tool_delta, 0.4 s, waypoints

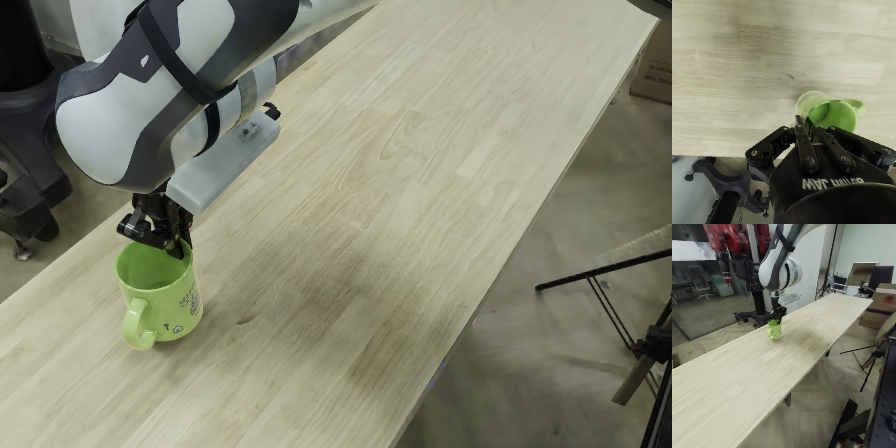R -182 558 510, -2 100 0, -49 -1 -87, 7. Camera 673, 0 72 70, 100 0 0

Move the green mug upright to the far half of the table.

R460495510501503502493
